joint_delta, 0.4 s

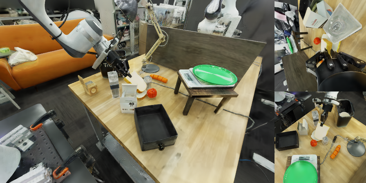R joints 51 37 -37 -120 -40 143 36, 588 17 98, 21 -67 -71, -19 68 -70, 16. Camera 197 -385 445, 59 50 -63, 65 -76 1

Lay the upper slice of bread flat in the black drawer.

R559343464470477362453484
